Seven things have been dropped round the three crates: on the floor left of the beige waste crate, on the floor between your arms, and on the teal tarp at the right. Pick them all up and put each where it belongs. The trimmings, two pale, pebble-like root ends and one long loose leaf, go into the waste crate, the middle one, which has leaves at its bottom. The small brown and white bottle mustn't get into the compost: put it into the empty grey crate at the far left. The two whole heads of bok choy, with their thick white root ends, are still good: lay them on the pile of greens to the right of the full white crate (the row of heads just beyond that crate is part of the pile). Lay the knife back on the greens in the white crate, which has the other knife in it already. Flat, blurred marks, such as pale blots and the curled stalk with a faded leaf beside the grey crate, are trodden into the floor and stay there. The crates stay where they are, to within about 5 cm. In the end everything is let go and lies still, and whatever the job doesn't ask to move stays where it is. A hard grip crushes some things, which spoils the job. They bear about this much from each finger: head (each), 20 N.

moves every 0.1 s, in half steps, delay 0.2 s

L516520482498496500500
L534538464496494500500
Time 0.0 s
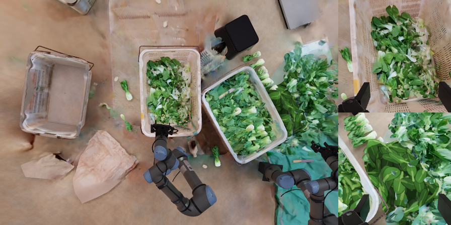C595 R787895175505587549599501488088 L515896210506587548599500488088

L557564439494488499500
L566576428494484499500
L575590417492480497500
L577592415490478497500
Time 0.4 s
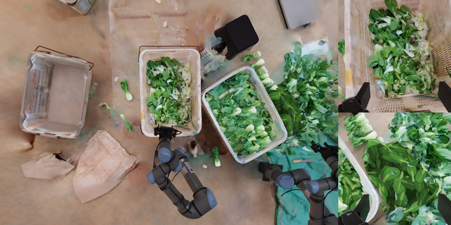C595 R787895175505587549599501488088 L523906201504589545600499494088

L578592412488478497500
L578592412487476495500
L576592413487474495500
L574592411485472494500
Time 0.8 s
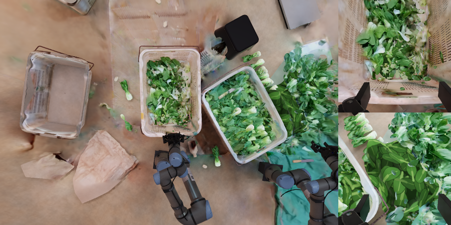C595 R787895175505587549599501488088 L537923185499592539600497508088

L574592409485472494500
L572594409485472494500
L572594409485474494500
L570594409485474494500
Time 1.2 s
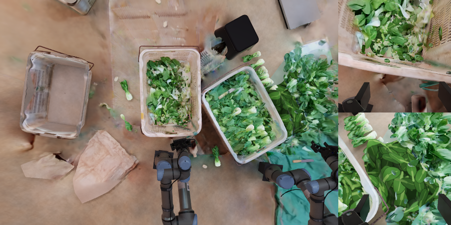C595 R787895175505587549599501488088 L553943166497596529596495529088

L570594407485474494500
L570596405485472496500
L570594407487474495468
L570594407487474495468
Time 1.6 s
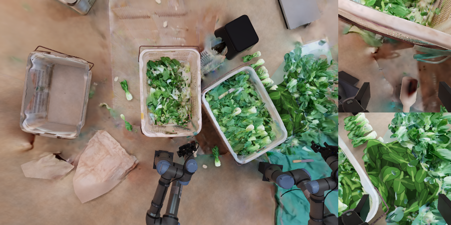C595 R787895175505587549599501488088 L564958151497598520590494543088

L572594409490476497469
L576594409488476497484
L578594408490478497500
L576592409490478497500
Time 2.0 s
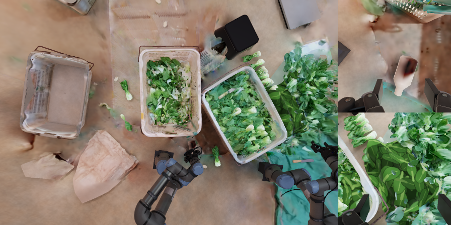C595 R787895175505587549599501488088 L577975135496599513582496557056

L574592407492480499500
L574592409492480499500
L574594407494482499500
L574594409494482499500
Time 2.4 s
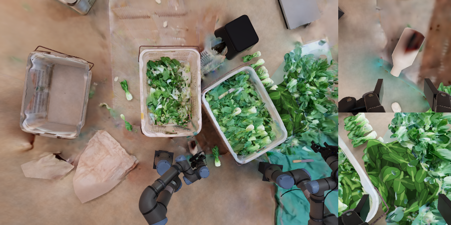C595 R787895175505587549599501488088 L591991118496600506574498567056

L574592407496482498500
L574592409496482496500
L574592407496482496500
L574594409496484496500
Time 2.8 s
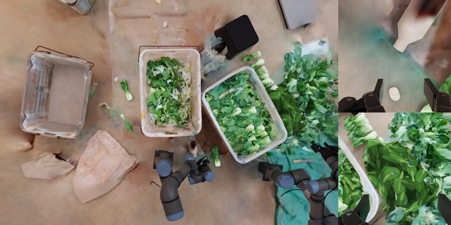C595 R787895175505587549599501488088 L604999101497600503566500576056

L568588414496486496500
L563584420498488496500
L539574453498492498500
L516568480
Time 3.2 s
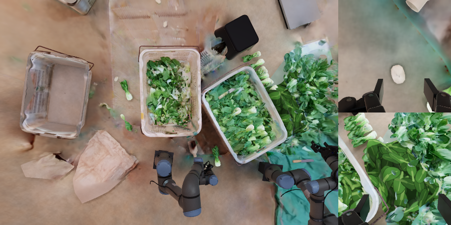C595 R787895175505587549599501488088 L617999086499600500558500581056

L500540500
L500518500
hold
hold
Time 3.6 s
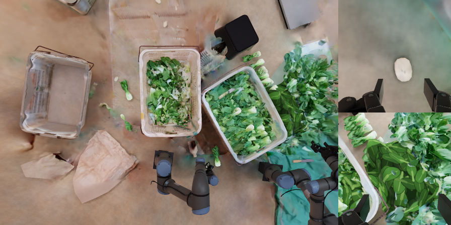C595 R787895175505587549599501488088 L619999083499600500557500582056

hold
L500522502
L499544506
L499562506
L500562504
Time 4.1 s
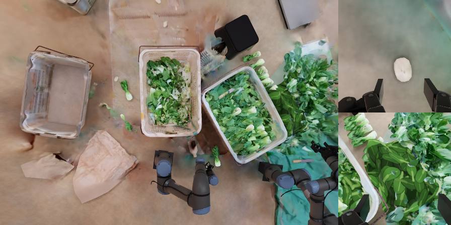C595 R787895175505587549599501488088 L619999084499600500557500582056

L500550502
L500538502
L500520500
L502510500
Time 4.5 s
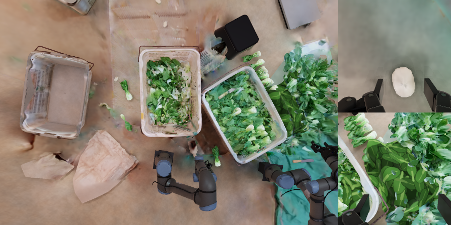C595 R787895175505587549599501488088 L619999084499600500557500582056

L502502500500500500460
L502500500500500500460
L500498500500500500460
L500498500500500500461
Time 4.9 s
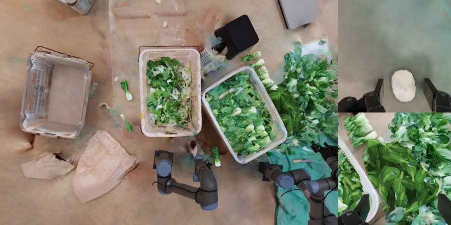C595 R787895175505587549599501488088 L619999084499600500557500582040

L500498500500500500470
L500498500500500500470
L502498500500500500470
hold
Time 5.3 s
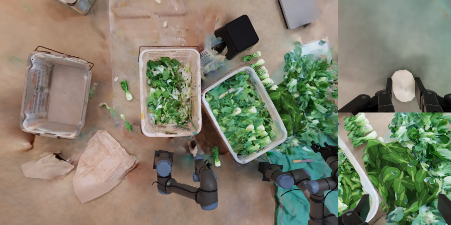C595 R787895175505587549599501488088 L619999084499600500557500582031

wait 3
L498478502
L498454504
L483424530
L472412554
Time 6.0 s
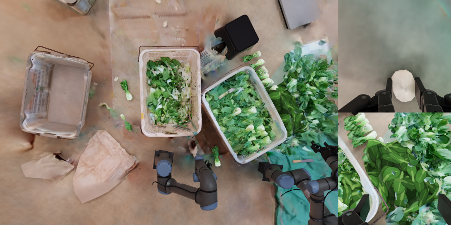C595 R787895175505587549599501488088 L619999085499600500557501582031

L459396577
L459388583
L456384588
L456386588498502500490
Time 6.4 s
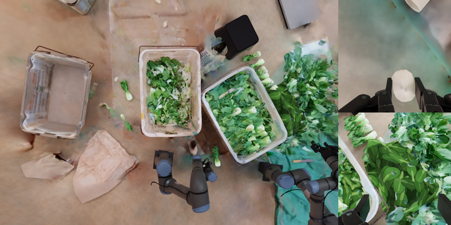C595 R787895175505587549599501488088 L613999096499600500557501582031

L456386588
L456386588498502502490
L456386588498500504490
L454386590496500504490
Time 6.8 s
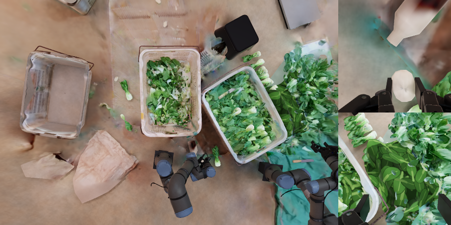C595 R787895175505587549599501488088 L605999112499600499558502582031

L456386590496500504490
L456386590
L458388589496502504490
L457388594
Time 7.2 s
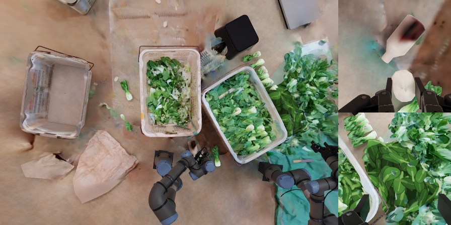C595 R787895175505587549599501488088 L596981130496600497558505581031

L455390594496502504490
L455392596
L453396600496500504490
L454400604
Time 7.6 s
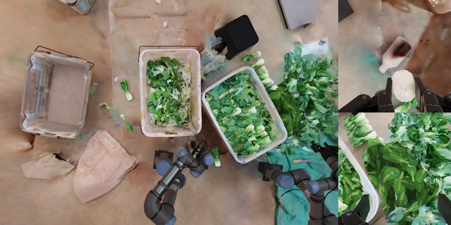C595 R787895175505587549599501488088 L588963145494600495558508581031

L449414613496500504490
L447426619
L442454628496500504490
L439470632
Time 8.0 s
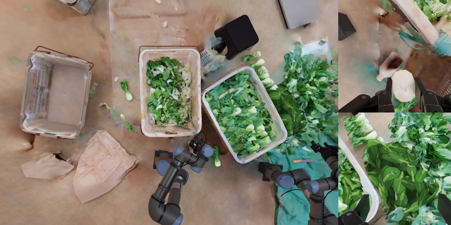C595 R787895175505587549599501488088 L578946168492599493558511581031

L435508632496500502490
L435526630496500502490
L435562618
L436578610
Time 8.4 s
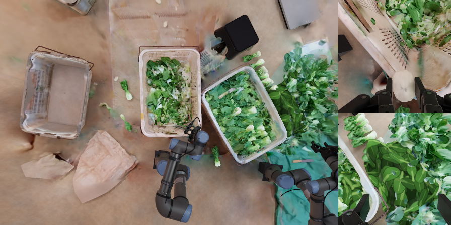C595 R787895175505587549599501488088 L568946189490599491558513580031

L440604594498498502490
L443614583
L448624571
L449628566498500500490
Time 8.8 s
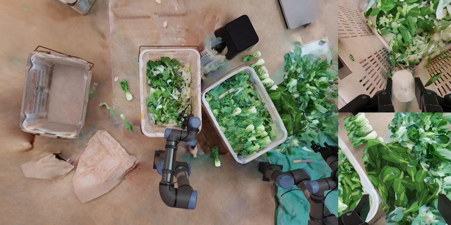C595 R787895175505587549599501488088 L558962207489599490557514581031

L451632560
L452634556496498502490
L453636550
L455638549
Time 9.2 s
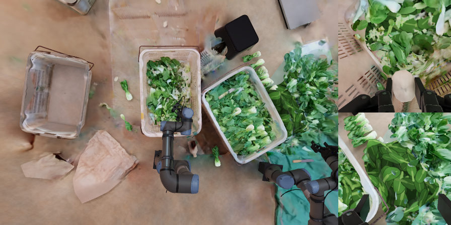C595 R787895175505587549599501488088 L549985219489599489557515581031

L455638546
L455638546496500500490
L462630535
L469620530
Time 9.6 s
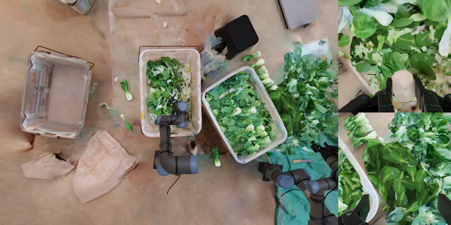C595 R787895175505587549599501488088 L541999228488599488556516581031

L484592514
L493572507
L498536500
L500516500
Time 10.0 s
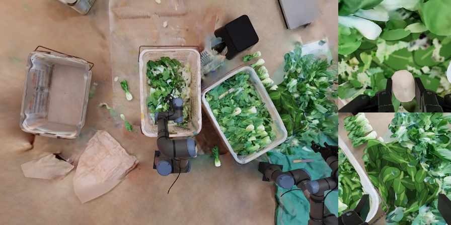C595 R787895175505587549599501488088 L537999232488598487556517581031

L498500500
hold
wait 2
L500500500500500502522
L500500500500500500522
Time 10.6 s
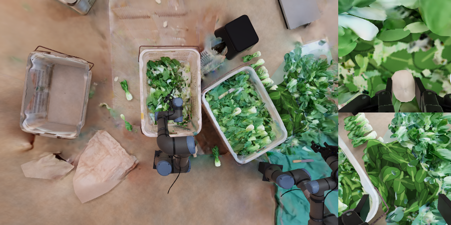C595 R787895175505587549599501488088 L537999232488598487556517581031

L500500500500500500522
L502500500500500500515
hold
hold
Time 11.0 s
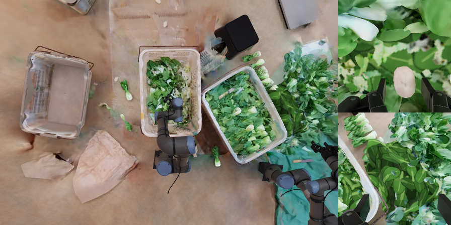C595 R787895175505587549599501488088 L537999232488598487556517581053

hold
hold
L502468502
L502438504
L486398500502502498500
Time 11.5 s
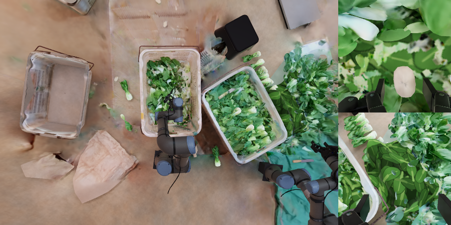C595 R787895175505587549599501488088 L537999231487598487556518581053

L467382494
L450366486502504496500
L448364486502502496500
L444364484503502494500
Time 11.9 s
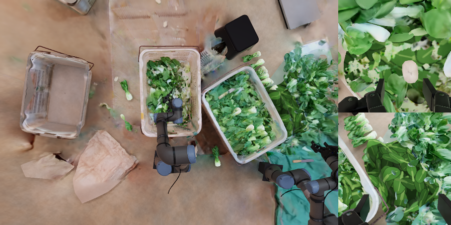C595 R787895175505587549599501488088 L533999231489599488557517580053

L442364485503502494500
L436366483504502496500
L434366484504500496500
L427372482504500496500
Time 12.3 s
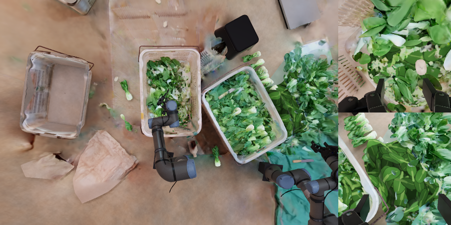C595 R787895175505587549599501488088 L522984227492599489559513580053

L423372483503500494500
L413382478501502494500
L407386477503502494500
L392406472503504494500
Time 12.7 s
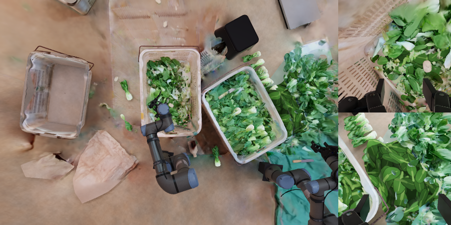C595 R787895175505587549599501488088 L508961224496600491559510580053

L384416471503504494500
L369444467501506494500
L363460468501508494500
L359492464501510492508
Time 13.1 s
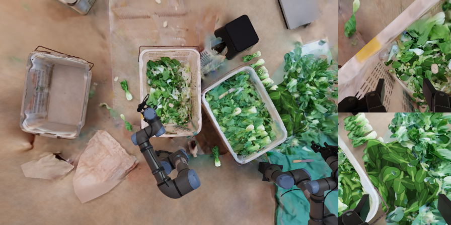C595 R787895175505587549599501488088 L484945218500600493563506578053

L361510462501510492508
L370546459501512492508
L379566460501514494500
L401598461501514492500
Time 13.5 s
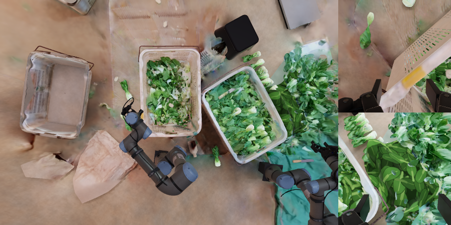C595 R787895175505587549599501488088 L462946212504600494567502574061

L415614464499514492500
L436630465499516490500
L444634468499518492500
L454640469499516492500
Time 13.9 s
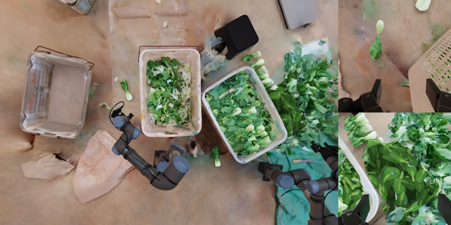C595 R787895175505587549599501488088 L446966205508599493574499567061

L458642471499516492500
L462642470499514492500
L463642472499514492500
L466642472499512494500
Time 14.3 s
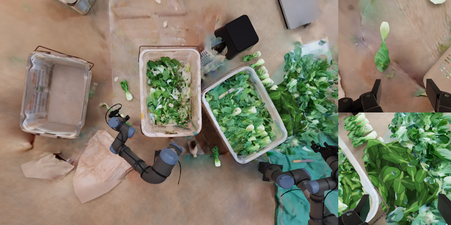C595 R787895175505587549599501488088 L438991200512599492581495559061

L468644471497512494500
L473636473497508494500
L475628477497506494500
L488600483
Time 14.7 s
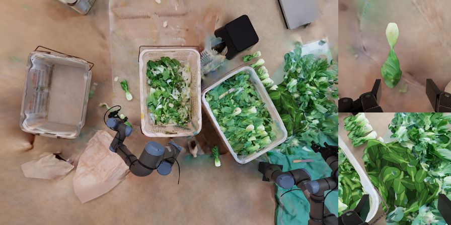C595 R787895175505587549599501488088 L432999195515598490584493553061

L503578490
L507540495
L504518498
hold
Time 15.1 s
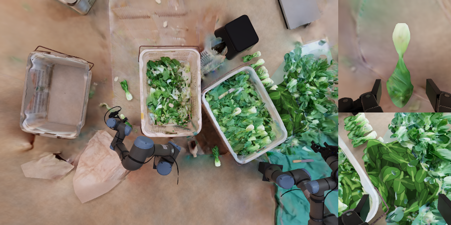C595 R787895175505587549599501488088 L431999193516598489585492552061

hold
L505522493
L511542491
L515560488
L513562490
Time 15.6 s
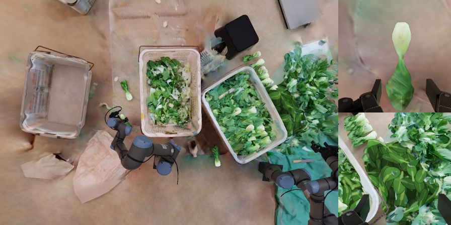C595 R787895175505587549599501488088 L432999192516598489585492552061

L509550491
L505538493
L504518498
L502510498
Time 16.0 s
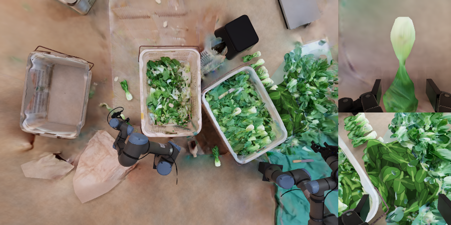C595 R787895175505587549599501488088 L434999191516598489585492552061

L500502500502500500460
L500500500502500500460
L500500500500500500460
L500498500500500500460
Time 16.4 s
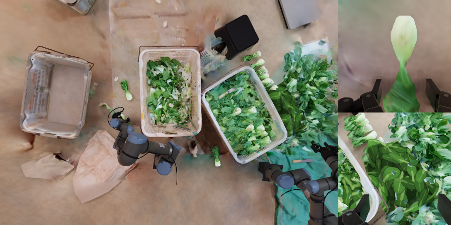C595 R787895175505587549599501488088 L434999191517598490585491552045

L500498500500500500470
L500498500500500500481
L498498500500500502487
L498498500500500500487
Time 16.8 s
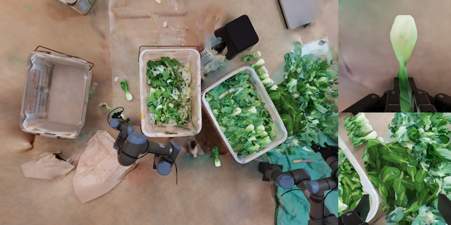C595 R787895175505587549599501488088 L434999191517598490585491552013

L500498502500500500487
hold
hold
hold
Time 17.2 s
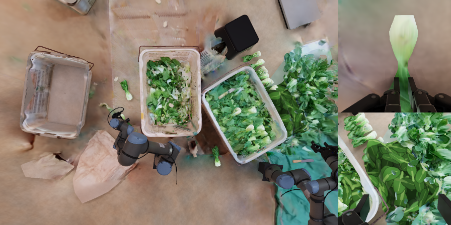C595 R787895175505587549599501488088 L434999191517598489585491552013

hold
L498478500
L496454502
L495414507
L495390511
L496366519
